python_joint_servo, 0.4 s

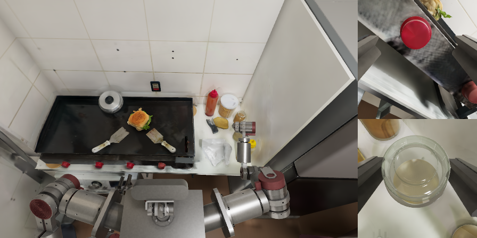R joints 133 -77 -74 -72 -17 90 34, 566 -517 132, 41 -37 -83, -67 -75 0, 63. L joints 128 101 -47 -72 -36 -68 3, 231 271 148, 99 -15 -4, -8 -70 71, 73. Camera -148 -45 1383, 55 -1 -84, -1 -100 1
right.servo_j([2.329, -1.345, -1.300, -1.263, -0.305, 1.571, 0.587])
right.gripper.move(0.063)
left.servo_j([2.232, 1.767, -0.829, -1.249, -0.633, -1.190, 0.061])
left.gripper.move(0.073)

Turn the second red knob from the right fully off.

right.servo_j([2.313, -1.344, -1.296, -1.257, -0.293, 1.550, 0.585])
right.gripper.move(0.022)
left.servo_j([2.208, 1.759, -0.830, -1.251, -0.651, -1.174, 0.071])
left.gripper.move(0.072)
